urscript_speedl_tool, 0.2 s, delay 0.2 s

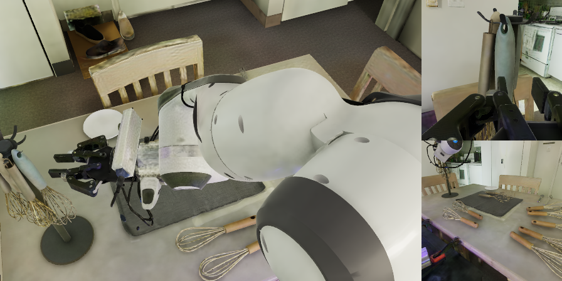R -308 614 437, -100 5 0, 0 0 100, 33. Camera 958, 0 77 63, 100 0 0

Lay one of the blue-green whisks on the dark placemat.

speedl(in_tool([-0.036, -0.014, 0.056, -0.04, 0.00, 0.00]), a=5)
rq_move(158)
